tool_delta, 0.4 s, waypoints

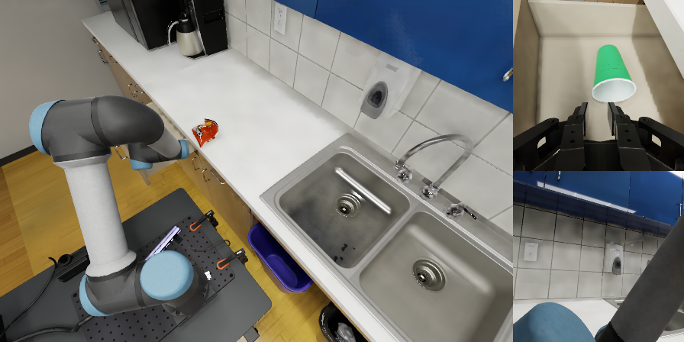R -522 873 838, -24 77 59, 85 -13 52, 23. Camera 1036, 0 81 59, 100 0 0

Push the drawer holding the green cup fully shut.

R500370443450489500501
